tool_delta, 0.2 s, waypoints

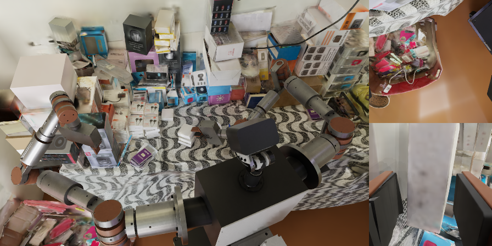R 47 1128 806, -81 44 39, -43 -89 13, 32. L -395 889 560, 2 100 -1, 94 -2 -34, 72. Camera 1210, -1 79 61, 100 1 0

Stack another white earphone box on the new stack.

R501495490501501501501
